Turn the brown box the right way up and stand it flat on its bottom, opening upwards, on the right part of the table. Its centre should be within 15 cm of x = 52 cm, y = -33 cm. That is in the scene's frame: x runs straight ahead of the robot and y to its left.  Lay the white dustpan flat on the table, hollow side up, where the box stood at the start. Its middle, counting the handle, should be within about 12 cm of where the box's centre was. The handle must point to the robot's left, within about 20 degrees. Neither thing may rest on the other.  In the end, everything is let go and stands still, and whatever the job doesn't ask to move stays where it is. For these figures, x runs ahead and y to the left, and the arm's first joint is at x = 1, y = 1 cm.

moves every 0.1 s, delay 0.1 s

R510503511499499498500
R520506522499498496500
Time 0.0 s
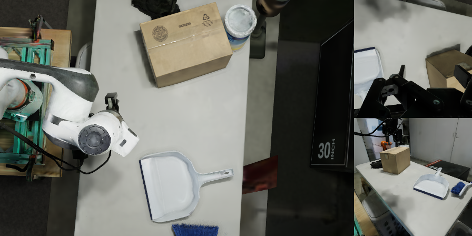C584 R458813284502597525495475597089e343750308

R529509532498498494500
R526509529499499495500
R527510531499499495500
R529509531500499494500
R532510534500499493500
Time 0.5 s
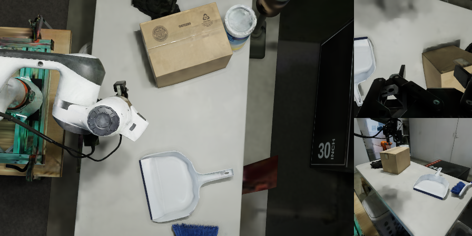C584 R466815293505597522490478597089e346750308

R526508529500500494500
R527509530500500494500
R529509531500499493500
R532509535500499493500
R526508529500500494500
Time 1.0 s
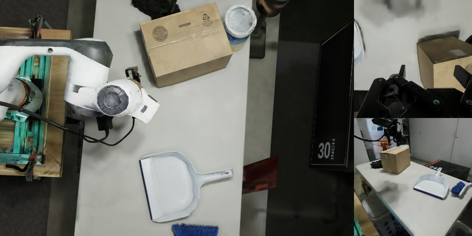C584 R475818303511597521486481597089e349749309

R527509529499500494500
R529509530499499494500
R532509534500499493500
R526508529500499494500
R528508530500499494500
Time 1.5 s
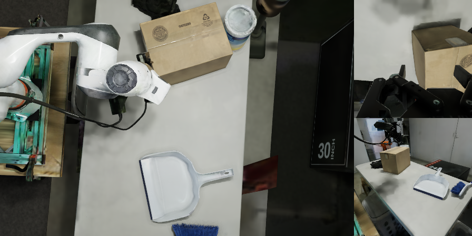C584 R486822316518597519481484597089e354749311

R530507531500499494500
R534507534500499493500
R529505529500500494500
R531505530500499494500
R533505531500499494500
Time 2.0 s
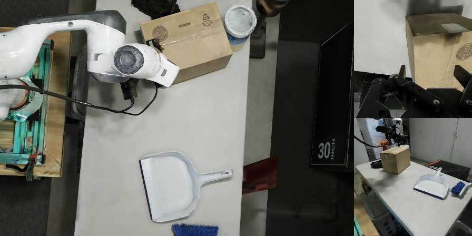C584 R495825327524595518477487596089e360750312

R537506534500499493500
R531505528500499495500
R532506529499499495500
R534506529499499494500
R536507531498499493500
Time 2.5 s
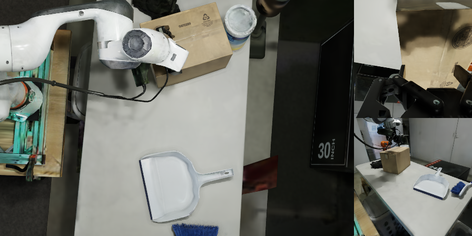C584 R505828338529594519473489596089e367751314

R531506525498499495500
R525512518498500496500
R520515511499500497500
R516517507499500497500
R514517505499500497500
